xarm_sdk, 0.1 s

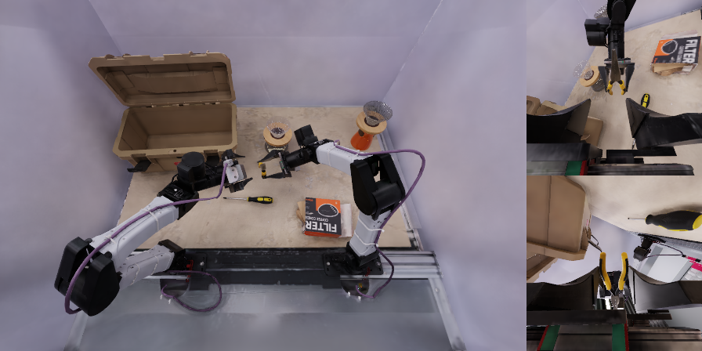R 313 2 129, -8 85 -52, -88 -30 -37, 55. L 274 63 204, 44 -87 -22, -84 -31 -44, 70. Camera -110 11 854, 48 -1 -88, 0 -100 1
right.set_servo_cartesian([312.7, 2.4, 129.1, -144.4, 50.7, -42.1])
right.set_gripper_position(536)
left.set_servo_cartesian([273.7, 63.1, 204.0, -116.5, -60.5, -130.1])
left.set_gripper_position(676)

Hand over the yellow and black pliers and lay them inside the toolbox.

right.set_servo_cartesian([309.9, 4.7, 148.8, -139.2, 51.4, -37.0])
right.set_gripper_position(142)
left.set_servo_cartesian([269.1, 64.0, 191.7, -120.3, -61.1, -126.7])
left.set_gripper_position(681)
